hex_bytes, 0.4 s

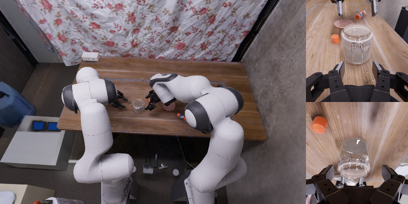R -32 1035 632, -66 75 3, -6 -1 -100, 85. L -189 1076 659, 87 47 -16, -17 -1 -98, 50. Camera 1141, 1 85 53, 100 -2 0

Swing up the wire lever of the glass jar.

7037F697C7F98077F40057E48029728107F07E9696
